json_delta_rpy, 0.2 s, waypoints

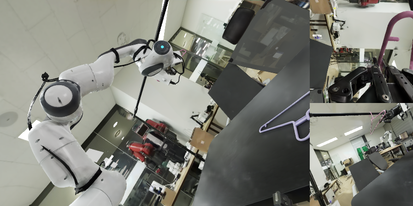R 760 -25 565, 67 74 0, 0 0 100, 12. Camera -54 -561 353, 68 71 19, 47 -23 -85

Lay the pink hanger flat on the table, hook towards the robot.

{"arm": {"position": {"x": 1.0, "y": -0.3, "z": -0.2}, "rotation": {"roll": 0.0, "pitch": 0.1, "yaw": 0.0}, "grip": 0.00}}
